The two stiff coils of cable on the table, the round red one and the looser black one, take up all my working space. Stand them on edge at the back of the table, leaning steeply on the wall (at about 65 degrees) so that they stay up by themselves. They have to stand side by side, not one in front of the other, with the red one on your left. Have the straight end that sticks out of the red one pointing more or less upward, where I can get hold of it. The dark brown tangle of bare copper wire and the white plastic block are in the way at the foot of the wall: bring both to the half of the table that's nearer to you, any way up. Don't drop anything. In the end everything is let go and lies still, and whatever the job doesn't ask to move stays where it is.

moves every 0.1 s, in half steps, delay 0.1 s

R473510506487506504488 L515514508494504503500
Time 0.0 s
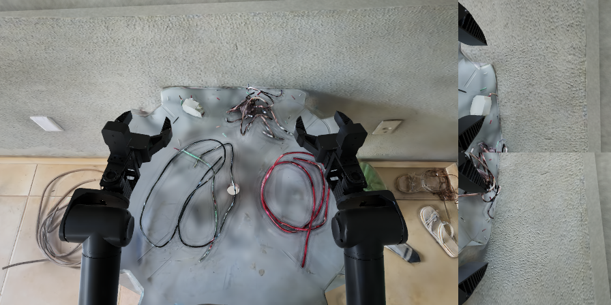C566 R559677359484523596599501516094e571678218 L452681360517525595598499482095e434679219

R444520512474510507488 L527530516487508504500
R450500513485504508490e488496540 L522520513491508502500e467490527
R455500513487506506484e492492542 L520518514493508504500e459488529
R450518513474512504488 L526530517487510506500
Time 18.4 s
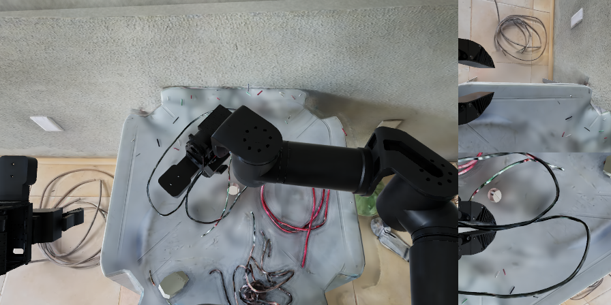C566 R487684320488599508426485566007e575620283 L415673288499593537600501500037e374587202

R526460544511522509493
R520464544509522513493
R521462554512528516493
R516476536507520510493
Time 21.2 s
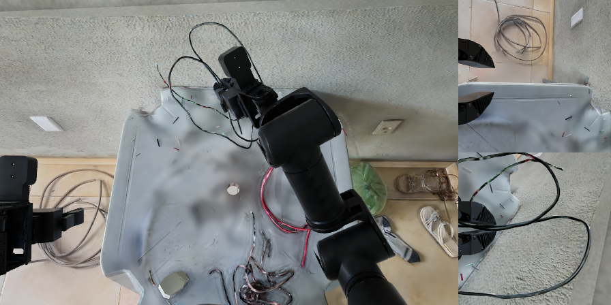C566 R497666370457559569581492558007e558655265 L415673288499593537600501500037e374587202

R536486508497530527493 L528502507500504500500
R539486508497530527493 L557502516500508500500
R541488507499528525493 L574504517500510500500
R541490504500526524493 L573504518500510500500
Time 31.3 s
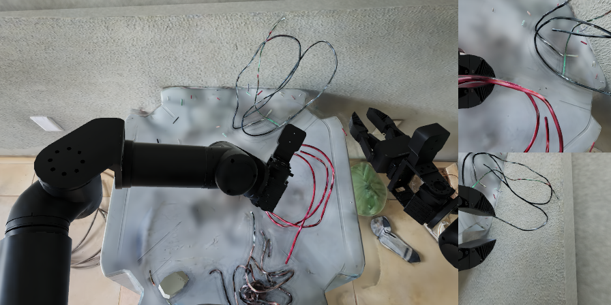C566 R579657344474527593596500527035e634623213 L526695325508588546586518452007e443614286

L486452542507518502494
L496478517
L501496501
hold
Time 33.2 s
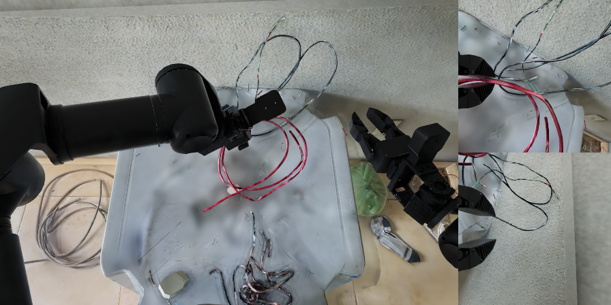C566 R579657344474527593596500527035e634623213 L511675347525582552542539418007e429595284

L463490522509532516494
L462496518508532517494
L462496518510532518494
L462500515509532519494
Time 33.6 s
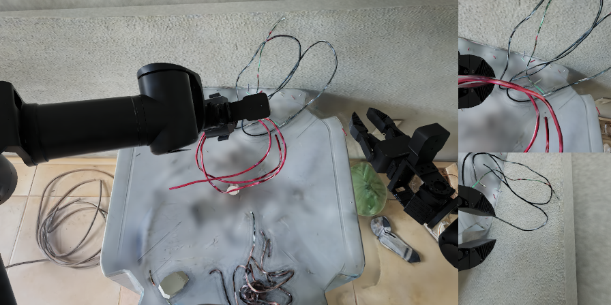C566 R579657344474527593596500527035e634623213 L504673351529581551516548414007e424590282

L465502512507532520494
L468502512509530519494
L470504511509530519494
L473506508509530522494
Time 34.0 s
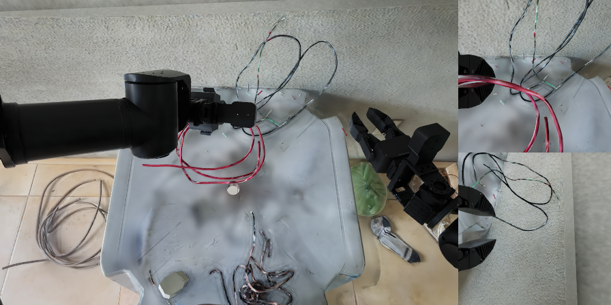C566 R579657344474527593596500527035e634623213 L498673354530582548485554417007e421584279

L474504507507530523494
L481506506507530523494e499490496
L483504508507530523494e500494497
L487506504506530522494
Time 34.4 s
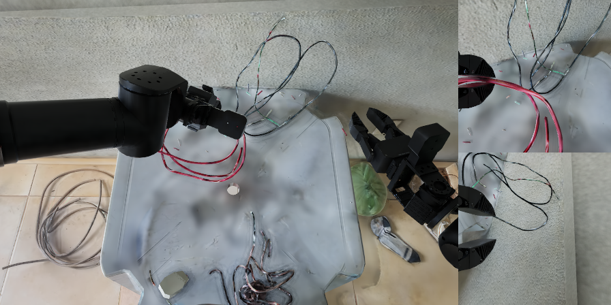C566 R579657344474527593596500527035e634623213 L494674355527585546458553427007e421581278

L487506506507528523494
L493504507507528523494
L494504508507530523494
L494504508509530525494
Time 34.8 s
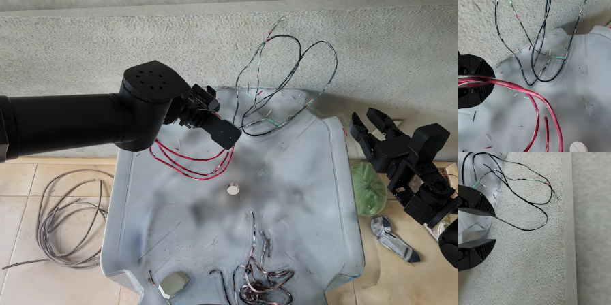C566 R579657344474527593596500527035e634623213 L493674357523586545435548441007e423579278

L495504507509528525494
L501502507510528523494
L501502510510528523494
L502504509510528526494
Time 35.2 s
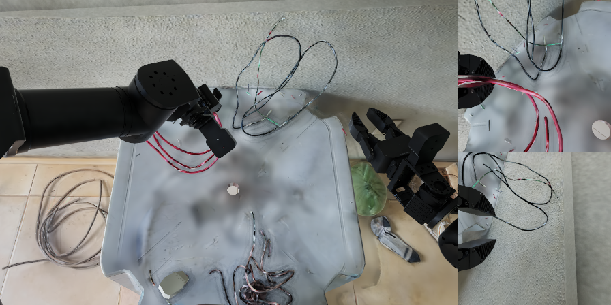C566 R579657344474527593596500527035e634623213 L493675358518586547417539460007e428577279

L502504511511528525494e517506507
L504504513510528523494e512512508
L506508513509526522494
L506508516513528523494
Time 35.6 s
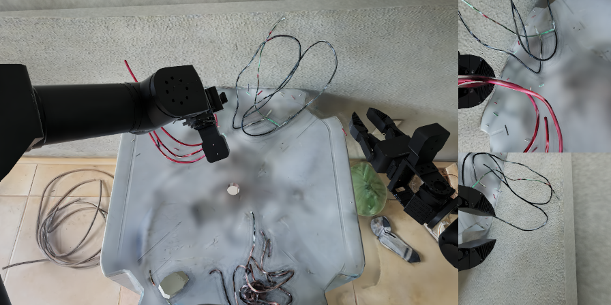C566 R579657344474527593596500527035e634623213 L494675361513585551405525481007e432577280

L502510517513530523494
L494512524514528522494e507518507
L493514528514528522494e498526510
L489524526513526518494
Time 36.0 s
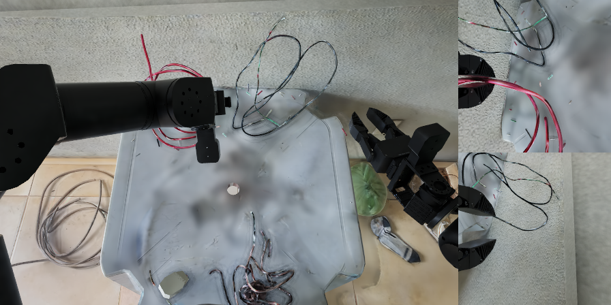C566 R579657344474527593596500527035e634623213 L494677364510582557401511502007e436578281

L487526530516528518494
L479530530513526518494
L476528527511520515494e488532508
L477524523509514510494e477536507
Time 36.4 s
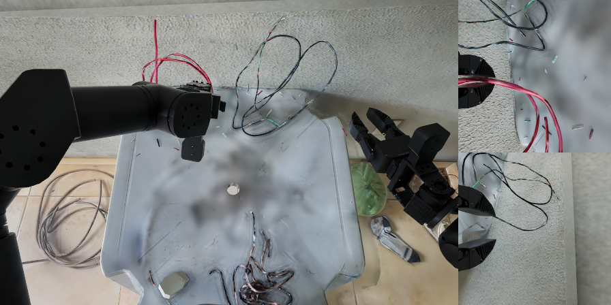C566 R579657344474527593596500527035e634623213 L491682371512577563403497522007e437582283

L484520515507508505494
L495516512503506503494
L496514514
L499514511e497526505
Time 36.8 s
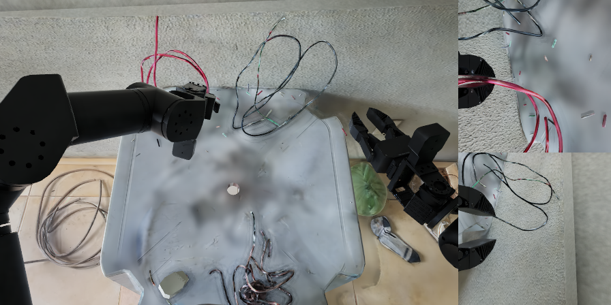C566 R579657344474527593596500527035e634623213 L489685375513575565404493528007e435587284

L501514510e491528505
L499512511
L499510511
L501508510
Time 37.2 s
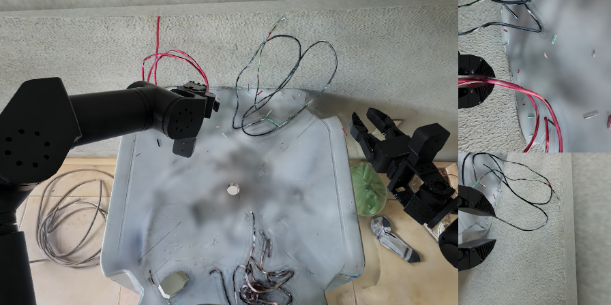C566 R579657344474527593596500527035e634623213 L488687376513575565404492527007e435591285

L503506503
Le493510501
Le493510501
hold
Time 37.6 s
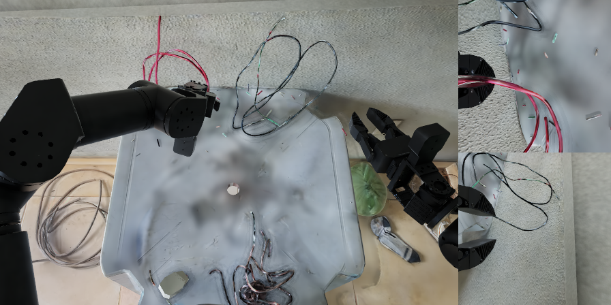C566 R579657344474527593596500527035e634623213 L489688377513575565404492528007e435592285

hold
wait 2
L500504506
L500510508
L503514506500500503494
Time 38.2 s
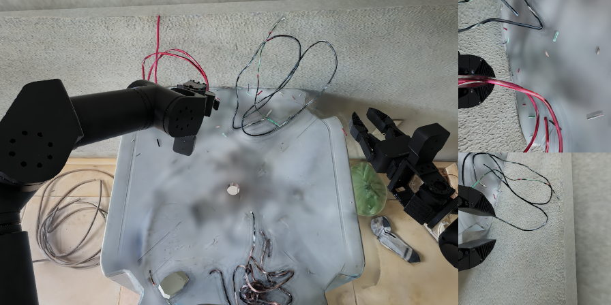C566 R579657344474527593596500527035e634623213 L488688378513575565404492528007e435593285

L503514506
L503508503499498501524e500518503
L500504500500498500524e493514501
L503502497499500499519
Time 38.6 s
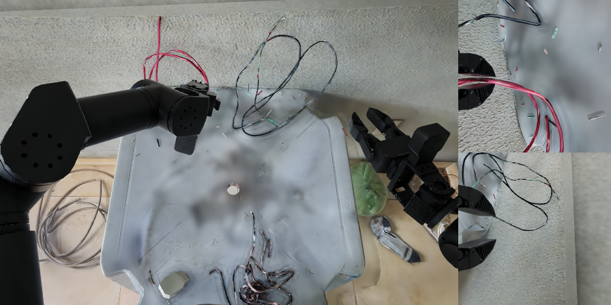C566 R579657344474527593596500527035e634623213 L488690379511575566404490527016e436596286

L503504497500502500507
L503502497
L503502497
hold
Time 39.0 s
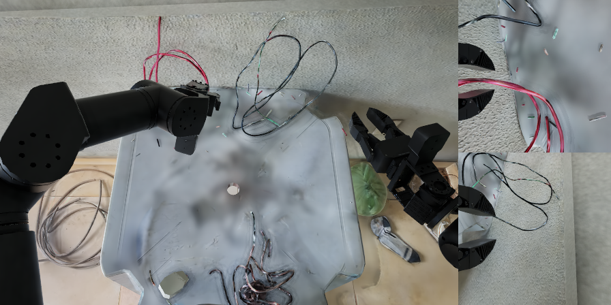C566 R579657344474527593596500527035e634623213 L489690379511575566404490527029e435596285

hold
L496478477
L493452456
L492430434
L493426420
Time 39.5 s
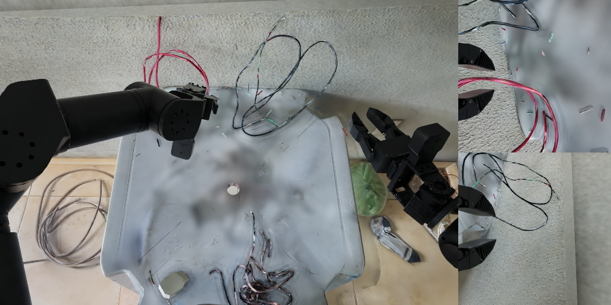C566 R579657344474527593596500527035e634623213 L487685373511575565404490527029e429591283

L492430410e424458463
L492434408e426468459
L499462442
L505486482
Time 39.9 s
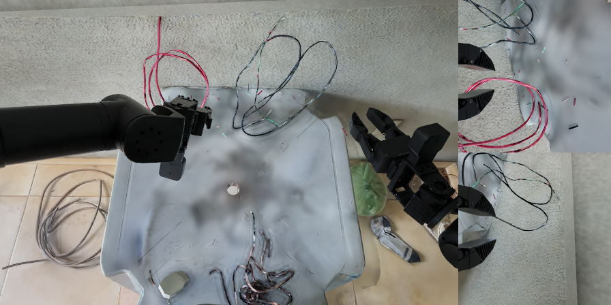C566 R579657344474527593596500527035e634623213 L484672356511575565404490527029e416583277

hold
hold
hold
hold
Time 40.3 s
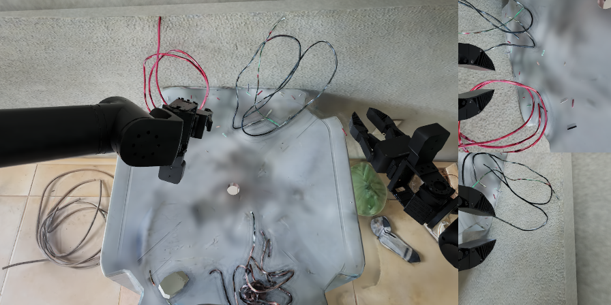C566 R579657344474527593596500527035e634623213 L485671355512575565404491528029e415582276

hold
hold
hold
hold
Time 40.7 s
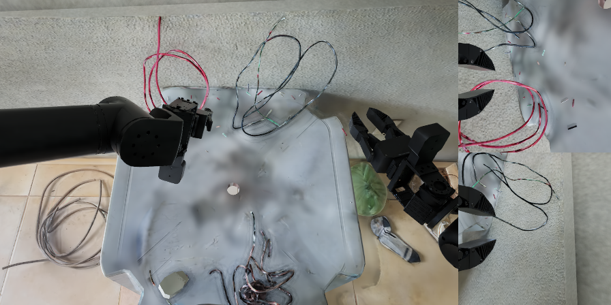C566 R579657344474527593596500527035e634623213 L485671355512575566404491528029e415582276

hold
hold
hold
hold
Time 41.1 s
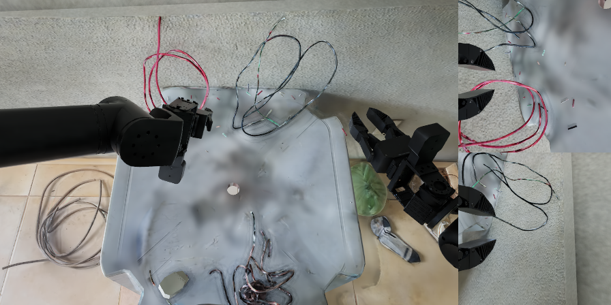C566 R579657344474527593596500527035e634623213 L485671355512575566404491528029e415582276

hold
hold
hold
hold
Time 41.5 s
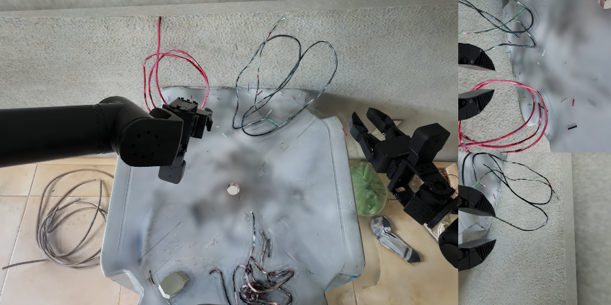C566 R579657344474527593596500527035e634623213 L485671355512575566404491528029e415582276

done
